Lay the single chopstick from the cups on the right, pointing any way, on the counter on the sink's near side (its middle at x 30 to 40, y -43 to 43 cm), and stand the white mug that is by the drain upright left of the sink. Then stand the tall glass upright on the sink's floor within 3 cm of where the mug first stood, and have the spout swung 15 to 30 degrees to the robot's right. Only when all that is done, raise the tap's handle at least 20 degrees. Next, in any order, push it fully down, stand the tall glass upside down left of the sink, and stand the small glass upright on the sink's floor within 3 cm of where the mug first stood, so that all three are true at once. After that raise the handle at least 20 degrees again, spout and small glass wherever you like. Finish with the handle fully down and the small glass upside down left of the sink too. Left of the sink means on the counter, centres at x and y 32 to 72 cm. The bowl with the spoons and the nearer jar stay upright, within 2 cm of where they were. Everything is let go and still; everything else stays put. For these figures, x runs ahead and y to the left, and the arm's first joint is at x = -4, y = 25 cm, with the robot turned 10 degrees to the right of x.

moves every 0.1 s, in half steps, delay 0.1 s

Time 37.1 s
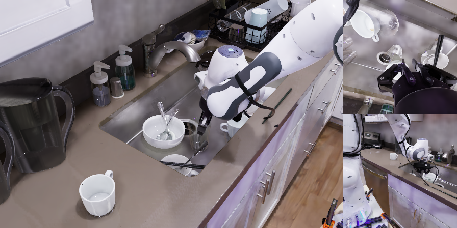C540 R526710484484597517467511406032e598579401

R492504535504496505500
R492500526504496505500
R493496523504496505500
R492496521504496505500
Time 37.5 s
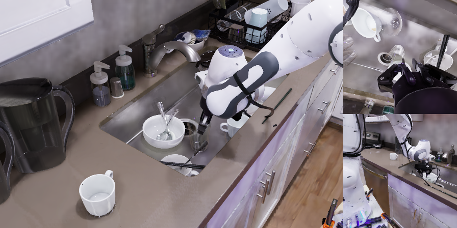C540 R526711485484597517467511406032e598580403

R492496521504496505500
R495498518
R497500512
R496502506
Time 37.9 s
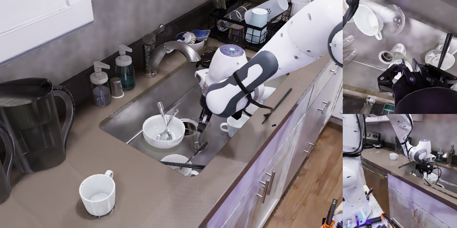C540 R526710488482597518468512406032e598580404

hold
R496500497
R498498496
hold
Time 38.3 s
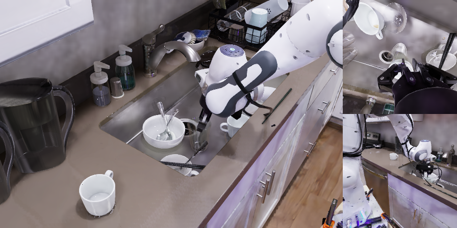C540 R526711488481596519469512406032e597581404

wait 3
R495516503
R488534508
R482562513
R478584519
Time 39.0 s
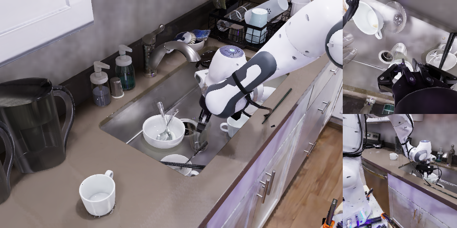C540 R525712488481596518469512406032e597582406

R478582519
R480572518
R485544516
R491522513
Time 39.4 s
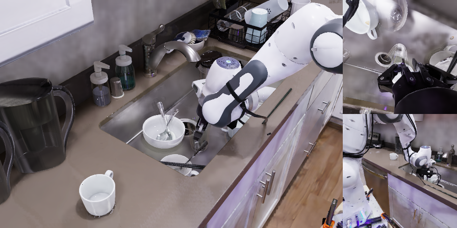C540 R523724490480596517469510406032e593587412

R496506511503502496468
R499500507505502496468
R500502504503502496471
R501502502503502496481
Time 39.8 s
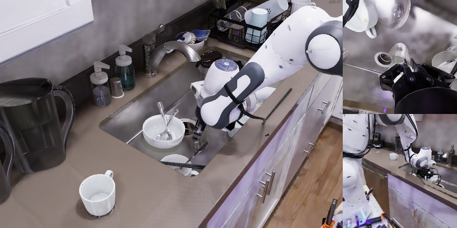C540 R522724491480596518469511406014e592589413

R500502500501502497491
R502502499500502500492
R502502499500502500492
hold
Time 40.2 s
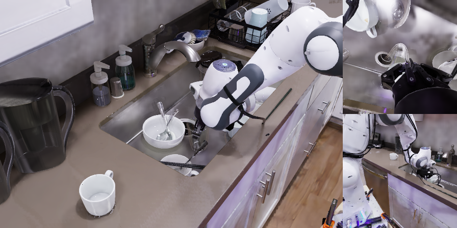C540 R522724491481596519468512406008e591589413

hold
hold
hold
R502480499
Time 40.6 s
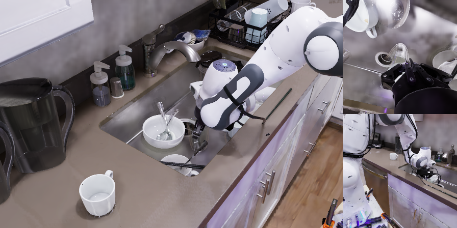C540 R522724491481596519468512406008e591588413

R504458498
R508430503
R512400507
R536378534
R556368558
R576384592500496500492
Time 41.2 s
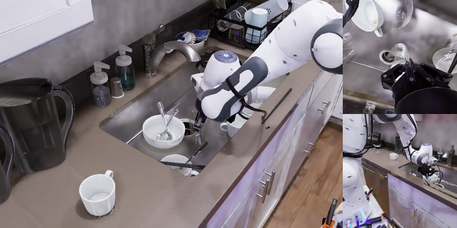C540 R524715495482596520467513407008e594585410

R586404617
R574442624500494500492
R557474626
R528520606498494501492
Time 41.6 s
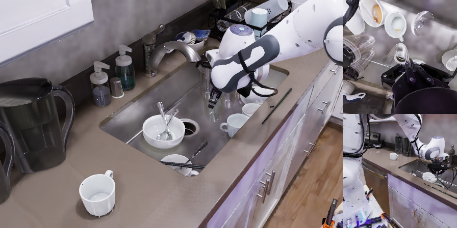C540 R538703512484596522466516407008e600584411

R508556589499494503492
R493578561497494504492
R486584542499494503492
R485568529500494504492
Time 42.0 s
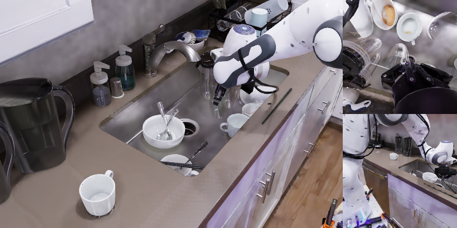C540 R542714523485597521466515407008e599591420

R487550524503494505492
R488528521504494505492
R491514519504494505492
R492504517504494503492
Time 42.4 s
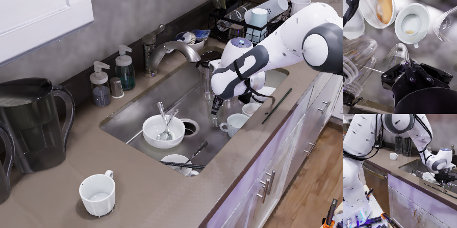C540 R542723524484597520466514407008e598596425

R494498516504494503492
R493496514504494503492
R493496514504494503492
R494496511504494503492
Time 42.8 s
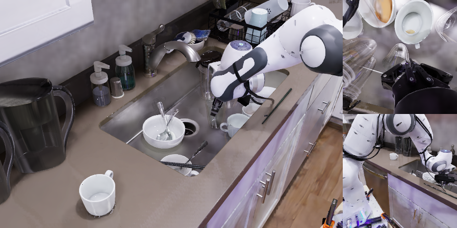C540 R541725525484597521467515407008e597598426

R496496511
R495496509
R495496509
R497496508
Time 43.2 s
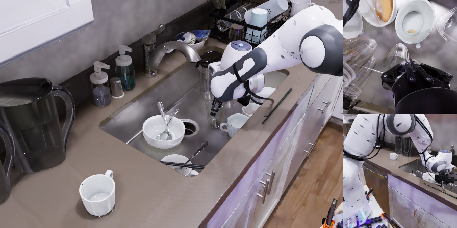C540 R541725525484596521467515407008e597598427

R497496508
R497496508
R496496506
R497496504
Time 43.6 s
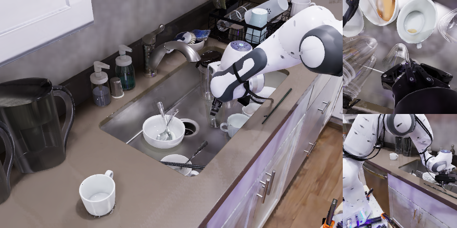C540 R541725526484596522469516406008e597598427

R496496502
R496496500
R495496498
R495496498
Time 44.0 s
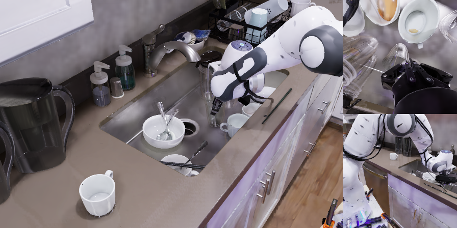C540 R541725527483596522469516406008e597599427

R496496497
R499496498
hold
hold
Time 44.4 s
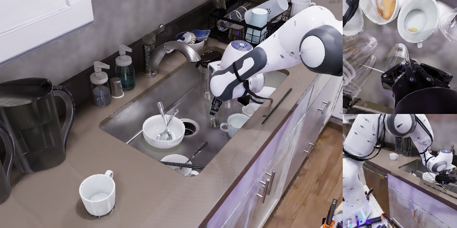C540 R541725526482596522469515406008e597599427

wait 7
R502498499499500498523
R502498499499500498523
R501498497499500498522
R502504495497500499513
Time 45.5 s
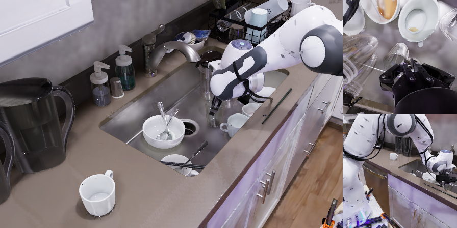C540 R540723527482596523469516406028e598598427

R503510492
R503512492
R503512492
R503510492
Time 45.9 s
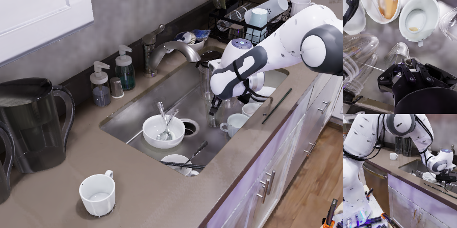C540 R541723527482596522469516406032e598598427

R502508495
R501506497
hold
hold
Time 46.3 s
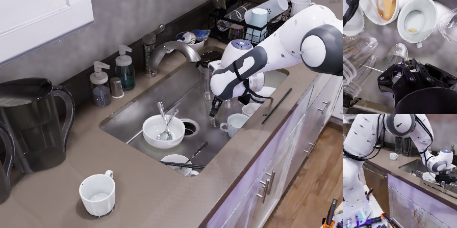C540 R541724526483596521469515406032e598598427

R502482499
R506462495
R508422485
R513384476
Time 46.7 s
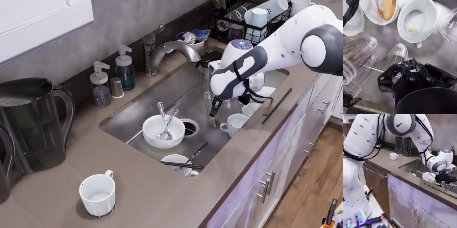C540 R541722526483596521469515406032e598596425

R506340462502504504500
R500314449503506507500
R492304440506514513505
R486304433508520518505
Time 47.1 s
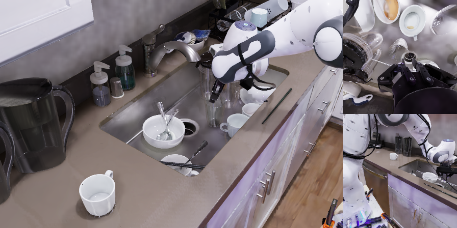C540 R539703525480595523467516407033e601588417

R485318434511528528521
R484330437513534536517
R477346456515542546534
R469358477518546553528
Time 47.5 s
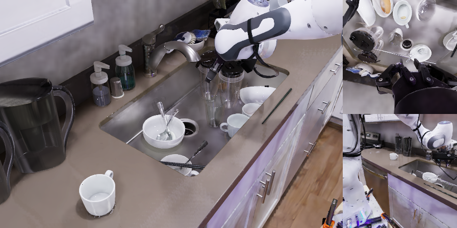C540 R533675518468590530454514412048e605577402

R455384508516544552519
R444406531512540550510
R435438550509532538500
R430462562507524530500
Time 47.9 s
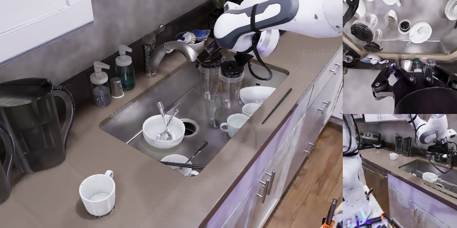C540 R525656518453576545435504424072e606574394

R431494565505516520500
R435522568502510514500
R448532560502508508500
R458528553501506506500
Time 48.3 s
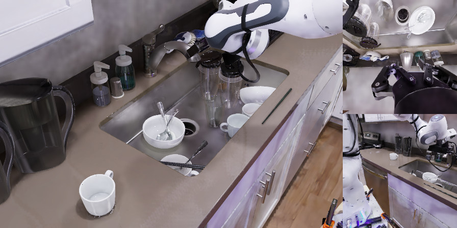C540 R517657524450573548431500427072e604577399

R476512547503506505500
R489498543504506505500
R500488542506506504500
R506486541505504502500
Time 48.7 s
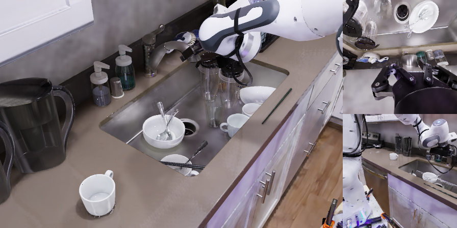C540 R515661528450572548431499428072e602579404

R513488547
R517490551
R522494560
R522496565
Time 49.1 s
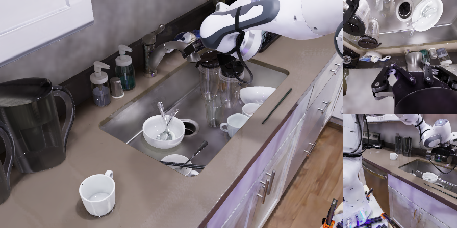C540 R517660532450571549429499429072e602580407

R520496570
R519496573
R513494571
R512494567
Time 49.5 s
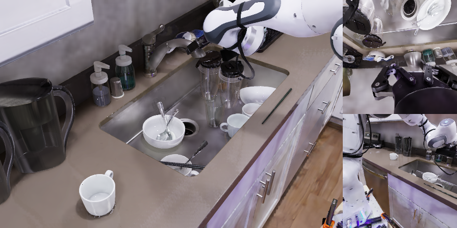C540 R520660539450571549429499429072e603582410

R507494557
R504494547
R502494537
R500494529
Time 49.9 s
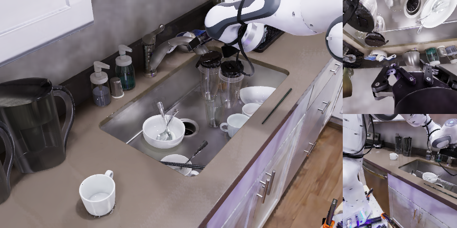C540 R521660544449571549429499429072e603585413

R501494522
R502494519
R502494519
R504494518
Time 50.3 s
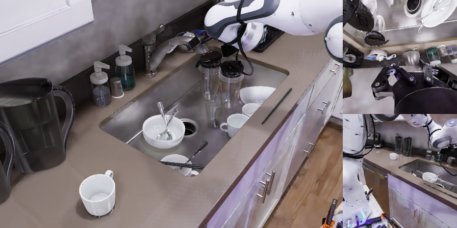C540 R521660545449571549429499429072e602585414

R503496516
R501496513
R499498507
hold
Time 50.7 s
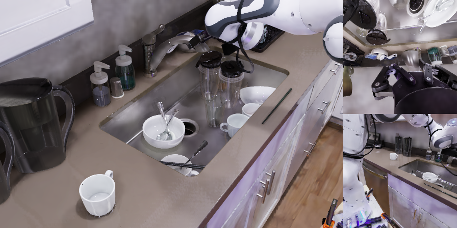C540 R522659547450571550430501429072e602586415

hold
hold
R498500496
R498500496
R500502496
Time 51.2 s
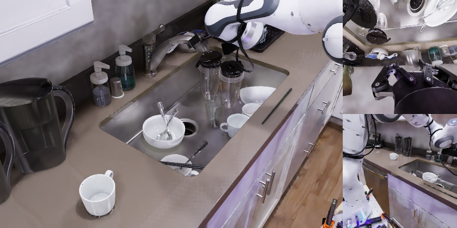C540 R521659548450571550430500429072e602586415

R501502497
hold
hold
hold
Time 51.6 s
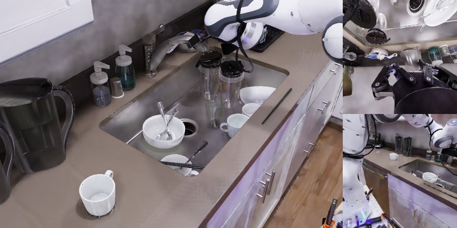C540 R521659547450571550430500429072e602586415

R511488486
R520476477
R526454461
R532434445501498502500
R505416427504496509491
R476408412509492514491
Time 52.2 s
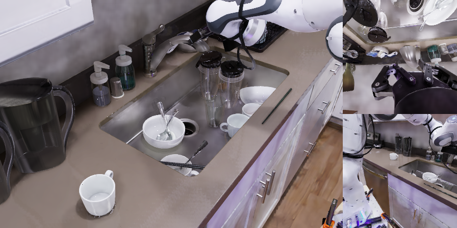C540 R522653546449569551429500429070e603584412

R437420413514486516481
R415436423518484516487
R418472461517488512491
R429500494515492508500
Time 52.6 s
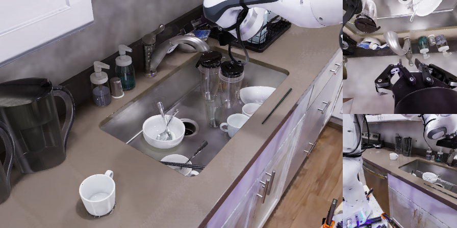C540 R511640535440562551434497425049e604579405

R455520517511496504500
R465524530508498503500
R477516531508498503500
R485504525508498503500
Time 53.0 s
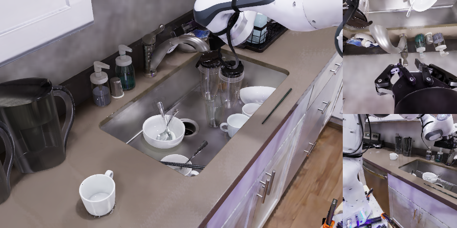C540 R504642534438560551435498424050e602581407

R491496518507498501500
R493492512507500501500
R493490508507500501500
R494492507507500501500
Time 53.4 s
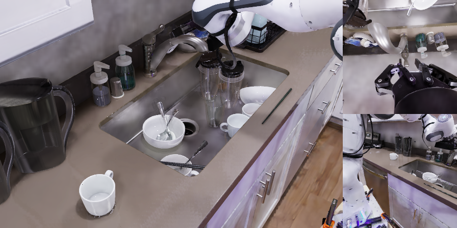C540 R503643536438559551435498424050e601582409

R496496506
R498500505
R499502503
hold
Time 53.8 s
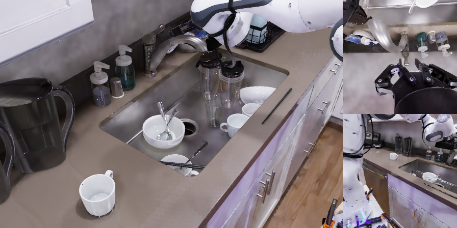C540 R503642537438558553436500423050e601583410

hold
hold
R503498501
hold
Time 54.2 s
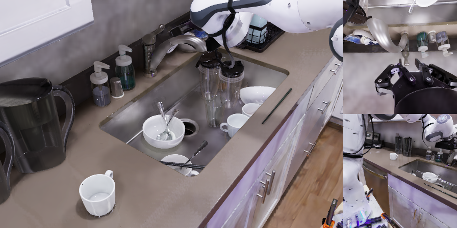C540 R503642537437557553436500424050e601583410

hold
hold
hold
hold
R488504503500498500463
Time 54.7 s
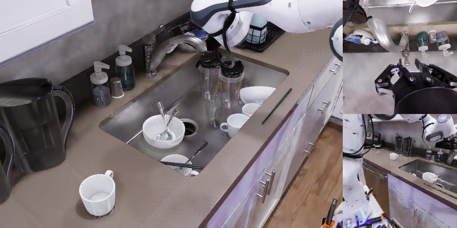C540 R503642537437557553435500424050e601583411

R477510508500498500463
R465522519499498498467
R456532529499500498477
R454536535499500498487
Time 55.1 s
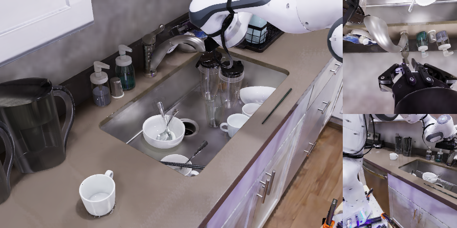C540 R500644538437557552436500423017e600585413

R456538538
R461522538
R464506537
R467490533503504501500
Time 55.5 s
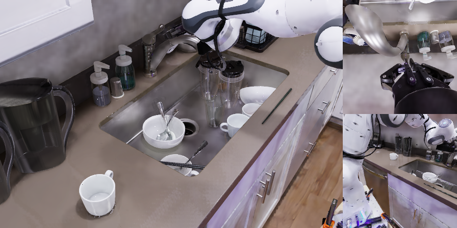C540 R495648543436557552437500422013e596590417

R467480529504502503500
R469478528504502505500
R469478528503502505500
R466480531504502505500
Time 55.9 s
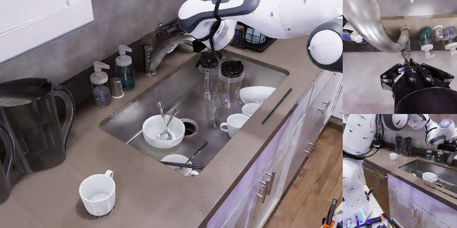C540 R492647545435555553437500423013e594592419

R464480532504502505500
R467484529504502505500
R472486524504504505500
R478488519
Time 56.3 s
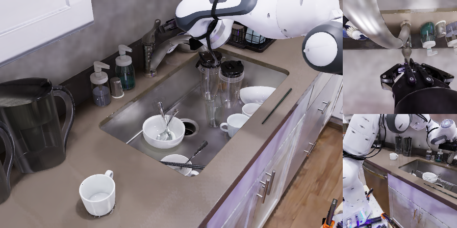C540 R489645548434553553437500422013e593594421

R481490516
R484492512
R485494511
R496478502504504503500
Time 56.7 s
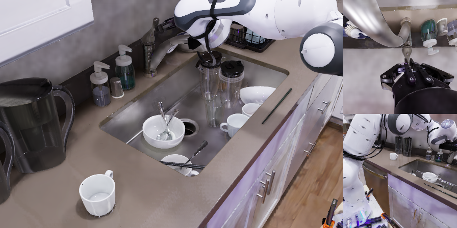C540 R488644549434552554437500422013e592596422

R508462494505504506500
R506440495510504511494
R506422495511502515494
R500414500513500514494
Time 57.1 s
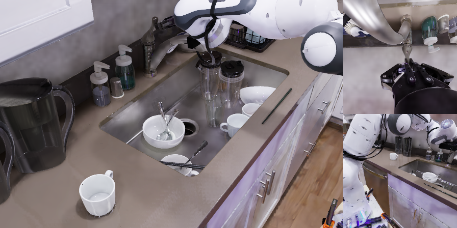C540 R488641549433549556436499423010e593596422

R494414501511500510500
R494440496507500506500
R495468494
R497488488
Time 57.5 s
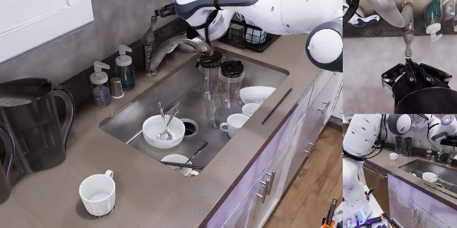C540 R487630551431542559435500424006e595595422

R497498488
R497500488
R497498488
R499498487
R502500490
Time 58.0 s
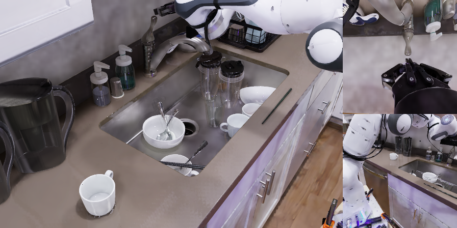C540 R487629551430541559436500424006e594595422

R506500493
R506502495
R506504495
R507506497
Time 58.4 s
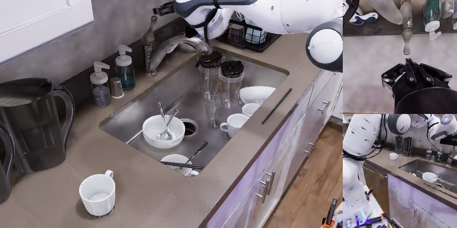C540 R486628550430541558436499423006e594594422

R505504497
R504502498
hold
hold
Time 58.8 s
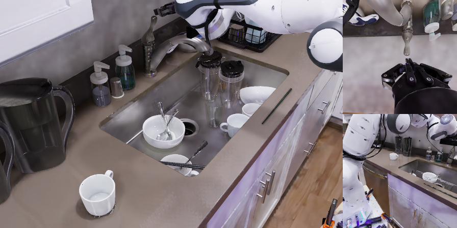C540 R487629550431542559435500424006e595594421

hold
hold
R472510526
R447520551502498504500
R433530560
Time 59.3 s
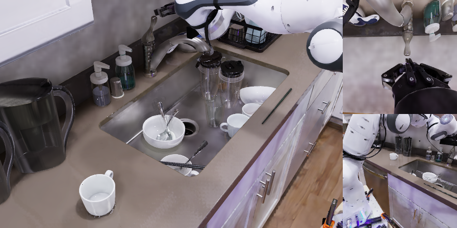C540 R487629550431542559435501424006e594595422

R427540565
R449546552
R469542539
R490536525
